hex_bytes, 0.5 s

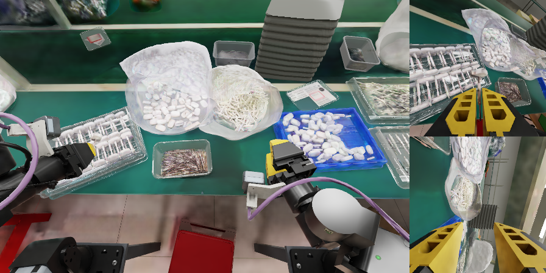R 150 381 170, -24 22 94, -10 -97 20, 45. L -293 394 186, 21 61 76, 93 -37 4, 5. Camera 546, -1 88 48, 100 2 0

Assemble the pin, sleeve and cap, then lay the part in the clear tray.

8057FE8018018098038137E75157B8AEB89A82AFFF
